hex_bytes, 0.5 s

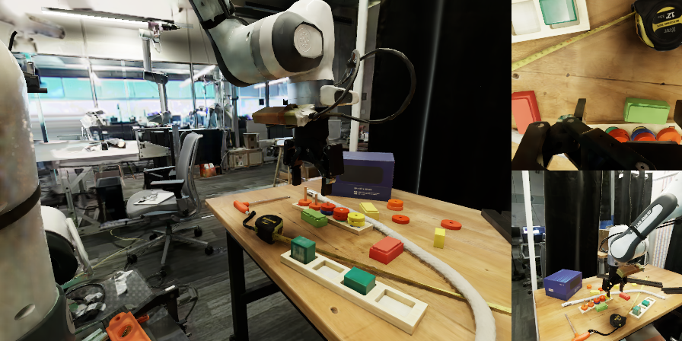R 110 158 512, 1 100 1, -52 -1 85, 81. Camera 261, -1 21 98, 100 3 0

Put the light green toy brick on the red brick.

65497591C7FD7F68DA041
